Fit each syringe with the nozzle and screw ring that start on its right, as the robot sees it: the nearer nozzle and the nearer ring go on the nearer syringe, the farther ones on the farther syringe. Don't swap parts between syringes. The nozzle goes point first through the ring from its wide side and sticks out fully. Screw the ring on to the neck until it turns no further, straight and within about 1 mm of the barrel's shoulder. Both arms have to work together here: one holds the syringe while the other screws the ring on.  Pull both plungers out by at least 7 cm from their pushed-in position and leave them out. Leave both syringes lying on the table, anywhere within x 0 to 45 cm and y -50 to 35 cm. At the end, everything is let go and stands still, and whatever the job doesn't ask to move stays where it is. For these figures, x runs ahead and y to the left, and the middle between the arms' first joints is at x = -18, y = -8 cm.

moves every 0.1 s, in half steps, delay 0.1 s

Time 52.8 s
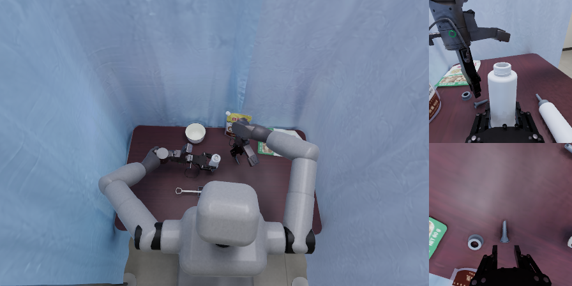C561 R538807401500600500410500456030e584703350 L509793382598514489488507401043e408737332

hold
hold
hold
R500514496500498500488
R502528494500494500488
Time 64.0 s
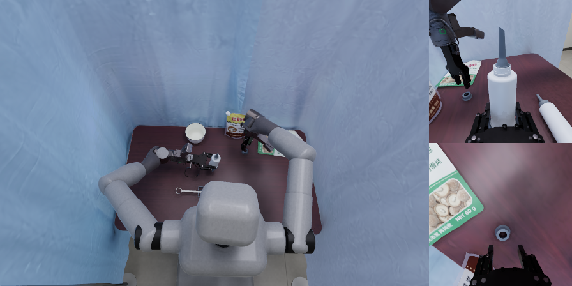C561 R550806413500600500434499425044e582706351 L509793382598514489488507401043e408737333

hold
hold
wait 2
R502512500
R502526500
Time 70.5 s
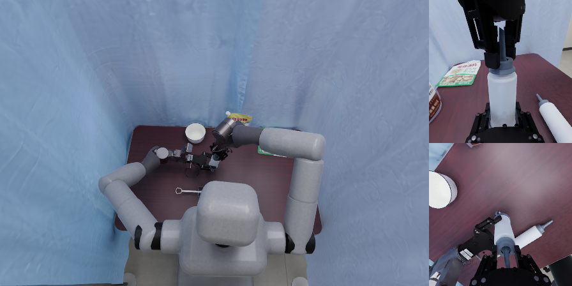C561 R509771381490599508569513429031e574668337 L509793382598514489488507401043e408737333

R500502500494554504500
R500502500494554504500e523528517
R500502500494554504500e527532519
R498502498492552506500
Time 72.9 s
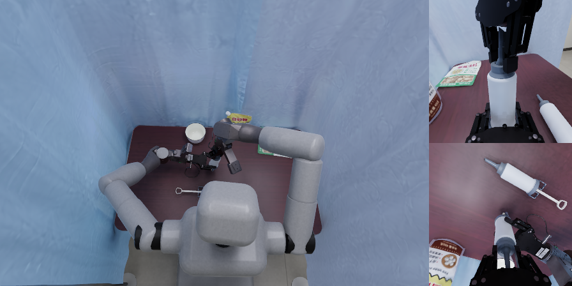C561 R509772381489599508408493462031e573668337 L509792382599513489488507401043e408737333

R502500500494564504500e527518511
R500500498492568506500
R500500500492574506500
R500498500492576506500e531524514
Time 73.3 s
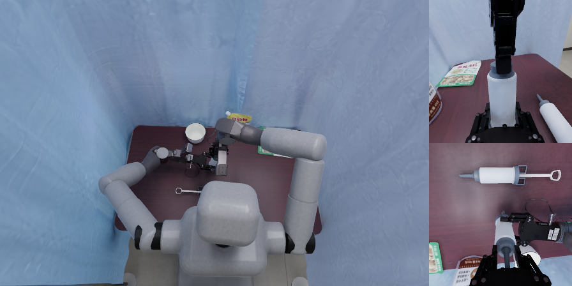C561 R509772381490599508401489511031e575669338 L509792382598513489488507401043e408737333

R502498502492580506506e537534520
R500500498490586509500
R500500498490588509500
R500500498490586509500e519524511
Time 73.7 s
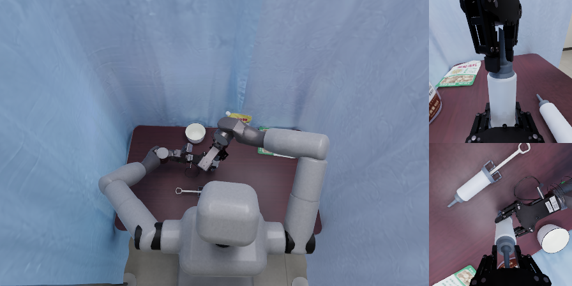C561 R509772381491599509427487567031e580672340 L509792382598514489488507401043e408737333

R498500498490584509500e521534517
R496502498490582509500
R494500498492562506500
R494500498494544504500
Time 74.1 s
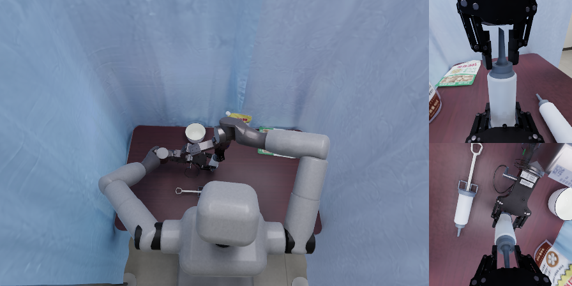C561 R509772381491599508479490597031e582677342 L509793382598514489488507401043e408737332

R494500500498522504500
R496500500500506502500
hold
hold
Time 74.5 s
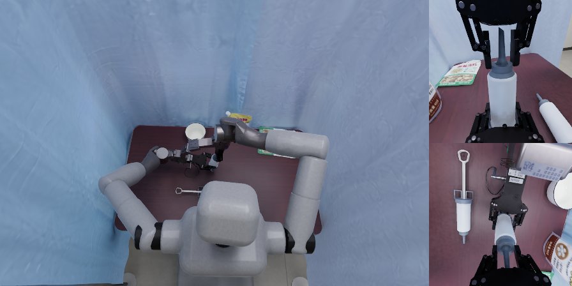C561 R509772381491599508493491599030e583680343 L509793382598514489488507401043e408737332

hold
R498498500500500502520
R498498500500500502520
R500500500500500500514
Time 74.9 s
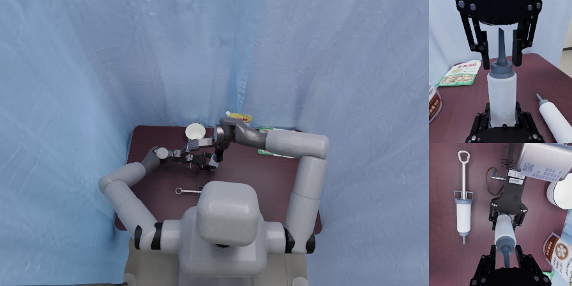C561 R509772381491599508493491599041e583680343 L509793382598514489488507401043e408737332

hold
hold
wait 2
R508488500
R516476499
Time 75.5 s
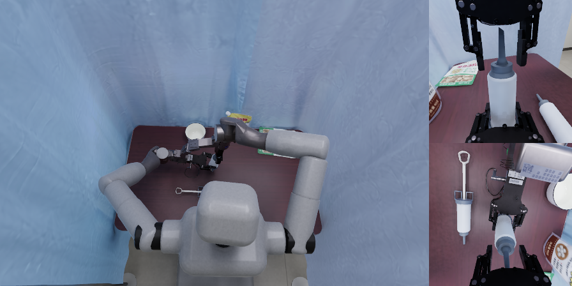C561 R509771381491599508493491599050e585680343 L509793382598514489488507401043e408737332

R547486513500496508505
R572504526501494516505
R563546549502490532500 L500490506
R534574564502484546500 L501482514500500498490
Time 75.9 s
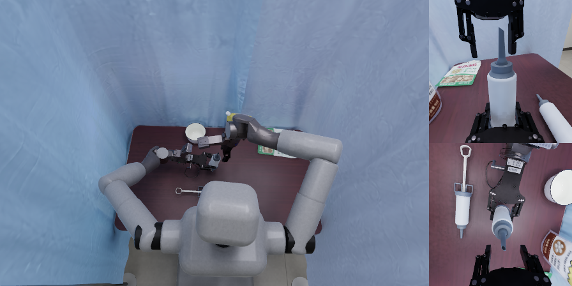C561 R516771385481598508489489599054e595681340 L509792382598514489488507401043e408737333

R529576555497490552500 L501464526498498496490
R529558547493496556500 L502452536496498496490
R528528529491506559500 L502438546496498494490
R529508514489512561500e572590462 L503434550498496492490
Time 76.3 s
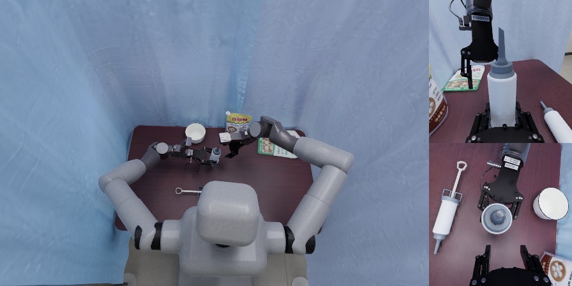C561 R520781394444583504485485598054e610698338 L510784387599510490489504401043e408735334

R509496516487514563500e550592469 L503432550498496492490
R495502522483518561500 L503432550496496494490
R475512525481516553500 L502440546496496494490
R467518528482514545500 L502446540498498494490e508502508
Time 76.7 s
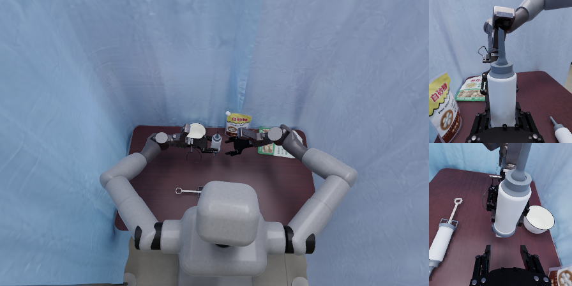C561 R520780398414551505500491600054e618714333 L511770397600504492492502400043e410733336

R469516520488508531500 L499466526e506504504
R479514513491504519500 L499478518
R490506509496502508500 L498494506
R496502504
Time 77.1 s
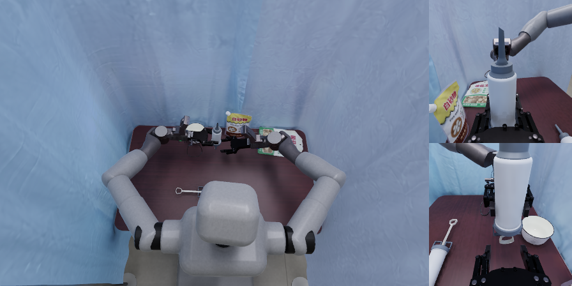C561 R514782402406533506506500600054e614724336 L511764402600502493493501400043e412733338

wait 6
R496500502
R492502502
R482506503
R474510503
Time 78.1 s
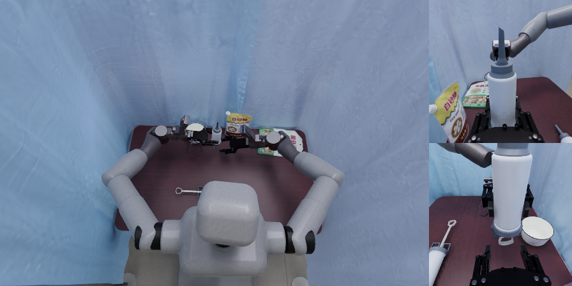C561 R513782403406533506506500600054e612725337 L511764402600502493493501400043e412733338

R466512504
R466512504500502500500
R474510501
R484508499
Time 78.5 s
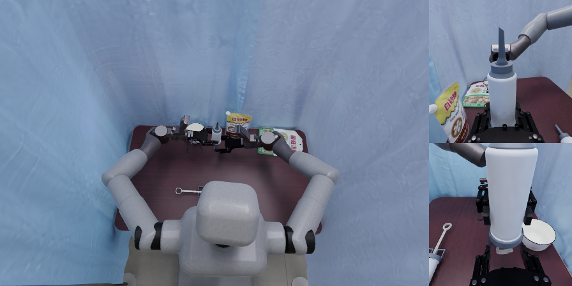C561 R507784404406533507508499600054e609726339 L511764402600502493493501400043e412733338

R492504498500500500460
R498504500500500500460
R500502500500500500460
R500502500500500500468
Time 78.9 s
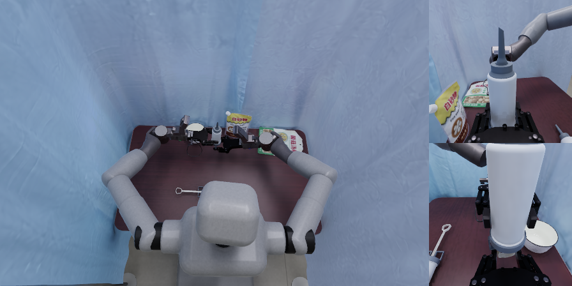C561 R505785404406532507507499600033e608727339 L511764402600502493493501400043e412733338

R502502500500500500468
R502502500500500500468
R502508500
R500514500
R502530500
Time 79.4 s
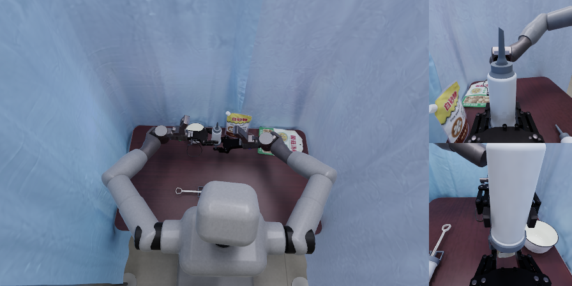C561 R505785404406532507507499600033e607727339 L511764402600502493493501400043e412733338

R502542500
R502552500
R502558500
R502560498e480542497
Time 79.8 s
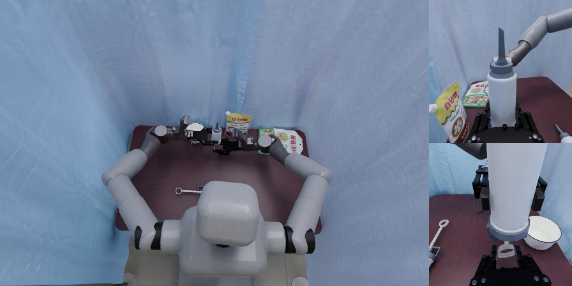C561 R505792404405532507507499600033e604731340 L511764402600502493493501400043e412733338

R504560498e480542495
R502550498
R502544500
R502530500
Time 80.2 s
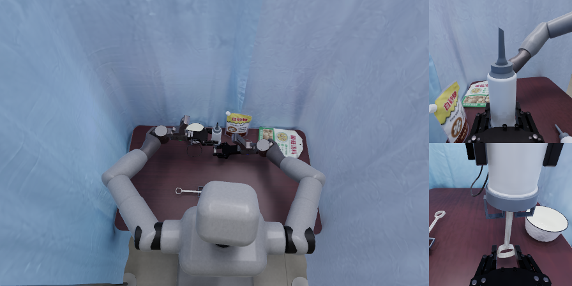C561 R505802404405532507507499600033e600738340 L511764402600502493493501400043e412733338

R502520500
R502510500
R502504500
hold
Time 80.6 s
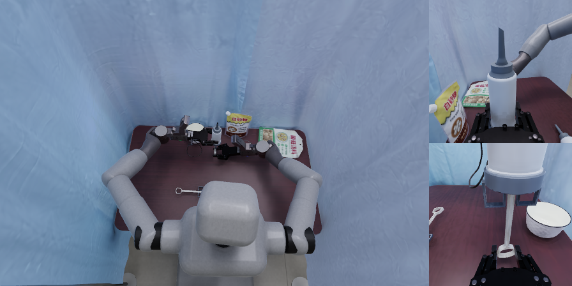C561 R505805404406532507507499600033e599740340 L511764402600502493493501400043e412733338

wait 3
R502502500500500500520
R502502500500500500520
R502502500500500500518
hold
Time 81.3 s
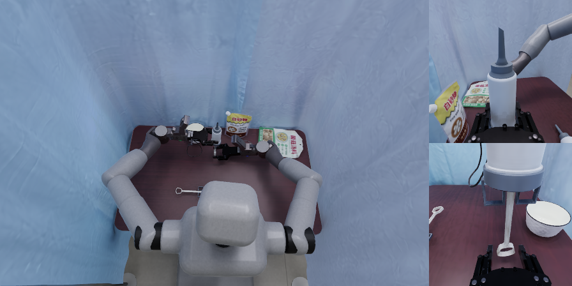C561 R505806404406532507507499600049e599740339 L511764402600502493493501400043e411732338

hold
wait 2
R510496499 L496514496499498520490
R522492499 L492526492498498542490
R550484499 L487524487499500556490
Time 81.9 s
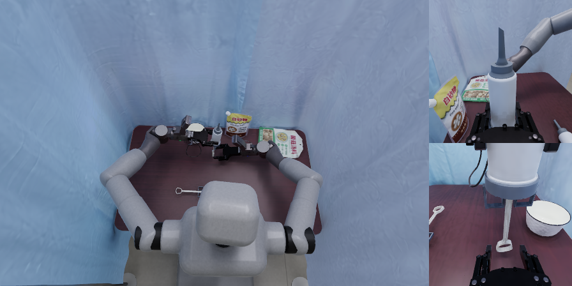C561 R507806404406532507507499600052e600740339 L510767402599513494494499400043e410729337

R568476498 L489524485501500560490
R584478505 L493534478505502562490
R589482509 L495544474505504562490
R581490514 L500558468509506564490e517464515
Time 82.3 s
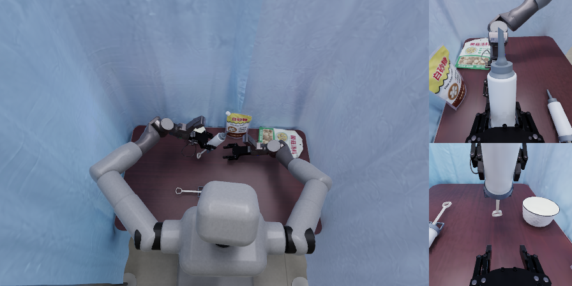C561 R521802403406532506506500600052e607737336 L507775399584554495495498400043e407716337

R573494516 L504566466511510561490e529474522
R547496511e509510489 L508566464509510560490
R530498508e506510492 L502570470509506562490
R512498503 L496572472505502562490
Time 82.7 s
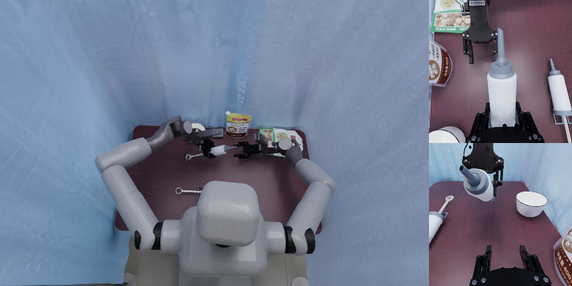C561 R533801405406533507507499600052e610737334 L506790393551586497492501400043e414710342

R506500502 L489572477503498564490
L485572483503494562490e602502543
L485572487501492558490e612514536
L491570486498494538490
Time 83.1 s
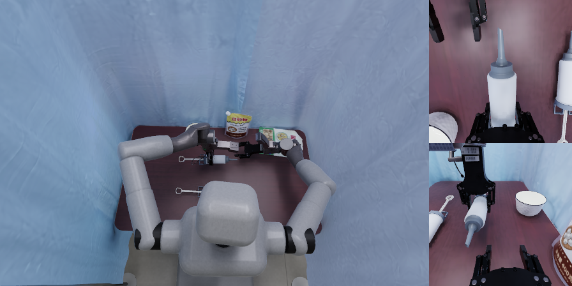C561 R534801405406532507507499600052e610738334 L503804390509600500495501400043e432707351

L496566492501498524490
L492550498501498512490
L498536496
L498522502
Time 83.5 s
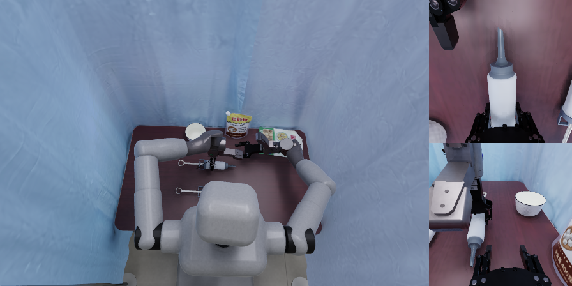C561 R534801405406532507507499600052e610738334 L503815388494600500497500400043e443712354

L498516500
L498508500
Le504492500
Le504490500
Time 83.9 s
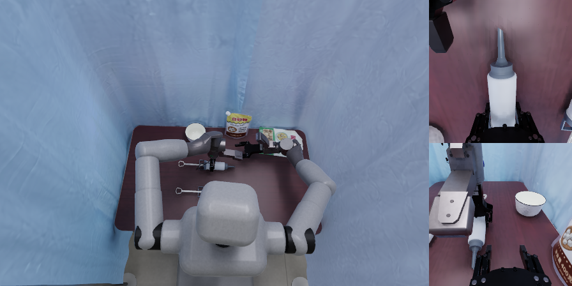C561 R534801405406532507507499600052e610738334 L503818388494600500498499400043e444713354

hold
hold
hold
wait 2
L498500500500500500520
